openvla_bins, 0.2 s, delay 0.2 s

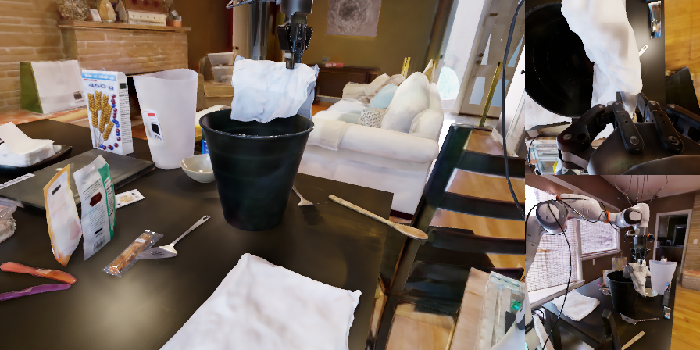R 79 -286 827, -3 91 40, 58 -31 75, 30. Camera 471, 4 -91 -41

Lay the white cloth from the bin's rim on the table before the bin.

165 120 108 113 125 135 0
